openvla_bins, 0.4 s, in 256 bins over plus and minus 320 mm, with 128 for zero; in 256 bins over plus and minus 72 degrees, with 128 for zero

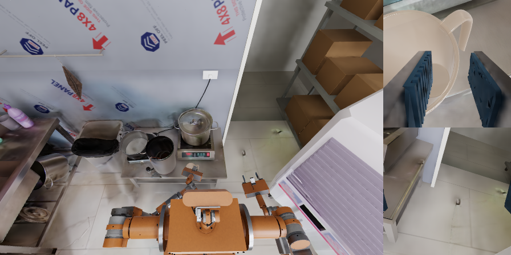R 438 366 1234, -1 -48 88, 95 -28 -14, 88. L 26 372 1431, 17 -2 99, 94 29 -15, 26. Camera 1488, -1 -62 -78

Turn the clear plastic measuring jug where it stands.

128 128 128 128 128 128 255 129 128 132 128 128 128 77
